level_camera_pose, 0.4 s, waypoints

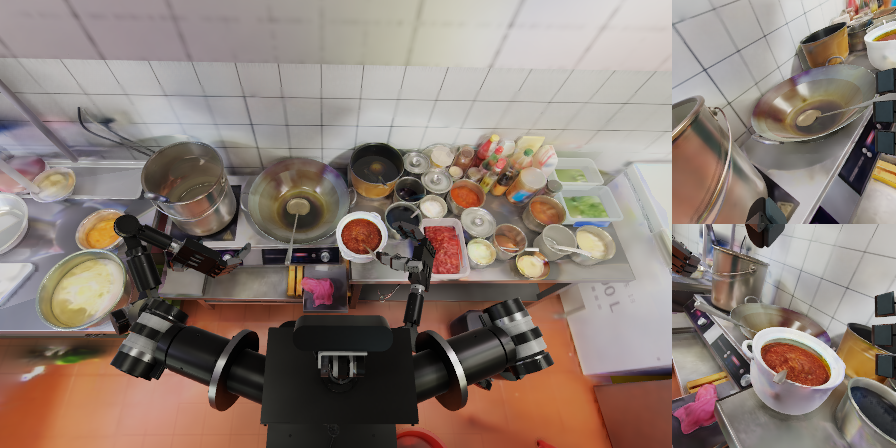R 201 1093 485, -85 44 29, -51 -52 -69, 114, tips -112 -40 144, -161 -174 131, -136 -195 131, -109 -214 123. L -421 1181 540, 0 38 92, 100 1 0, 114, tips -112 41 144, -161 174 130, -136 197 130, -109 216 122. Camera 1367, 2 88 47, 100 -2 0
R550773371415544529449448431114t500500500i500500500m500500500r500500500 L395795385500538592600501500114t500500500i500500500m500500500r500500500

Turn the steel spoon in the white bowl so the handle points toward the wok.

R548778371413543523454445430114
